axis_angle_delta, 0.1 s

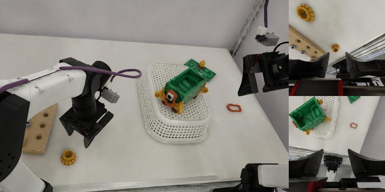R 219 -300 267, 56 11 -82, 18 -98 0, 90. L 186 186 86, 13 -12 -98, -68 -74 0, 60. Camera -249 190 731, 66 -24 -71, -15 -97 19

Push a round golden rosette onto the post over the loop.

right position: 0.0 0.0 0.0; gripper: 9.1
left position: -1.7 3.2 -2.2; rotation: 0.69 0.72 -0.09 10.3; gripper: 6.1
